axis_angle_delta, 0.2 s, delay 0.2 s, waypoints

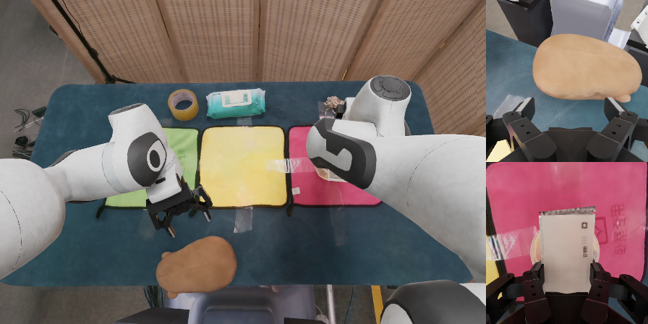R 544 -279 99, 0 -4 -100, -5 -100 4, 49. L 318 120 129, -54 -30 -79, -48 88 -1, 85. Camera 221 -30 829, 37 4 -93, 7 -100 -1

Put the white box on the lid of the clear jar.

right position: 0.9 0.2 -0.9; rotation: 1.00 0.07 -0.01 2.1; gripper: 1.0
left position: 0.4 1.2 0.3; rotation: 0.76 -0.55 -0.36 2.1; gripper: 8.5
